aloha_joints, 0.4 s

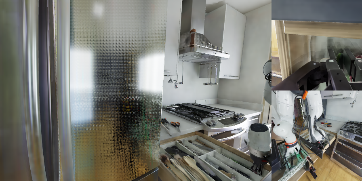R joints -34 20 -10 -149 -121 171 73, 272 -244 -136, 4 -33 -94, -6 94 -33, 19. Camera -46 730 429, 93 -35 -9, -35 -94 3
[-0.590, 0.357, -0.170, -2.603, -2.107, 2.978, 1.275, 0.21]

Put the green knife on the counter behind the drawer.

[-0.549, 0.370, -0.180, -2.584, -2.002, 2.969, 1.208, 0.20]
